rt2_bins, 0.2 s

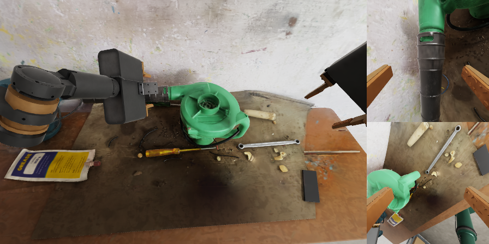R 500 -291 262, 26 22 -94, -72 -60 -34, 72. L 618 98 196, 65 -29 -70, -75 -6 -66, 72. Base. Head 0 55. Camera 273 1 540, 57 0 -82, 0 -100 0

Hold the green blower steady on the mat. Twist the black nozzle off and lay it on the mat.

0 133 127 129 125 130 124 0 128 128 128 128 128 128 0 128 128 128 128 128
